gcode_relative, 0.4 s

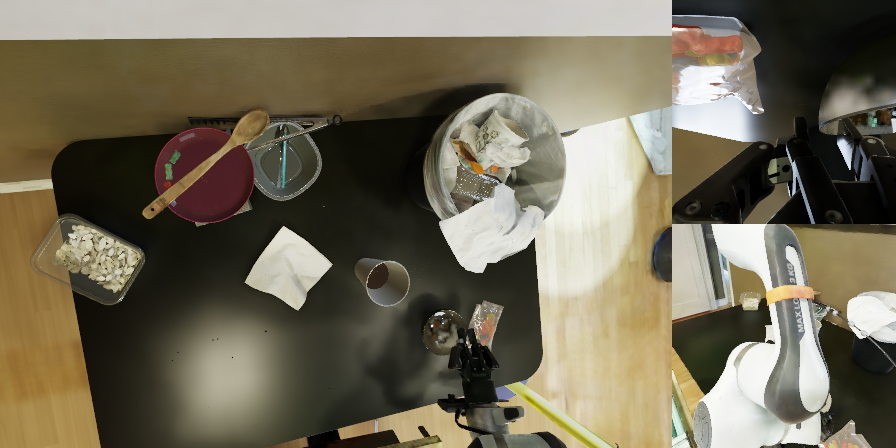R 400 -376 67, 82 -12 -56, 19 98 7, 28. Camera 760 121 840, -6 -20 -98, -5 -98 21

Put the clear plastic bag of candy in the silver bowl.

G91 G1 X3.6 Y-21.0 Z34.5 A13.7 B1.2 C-18.8 S50.0
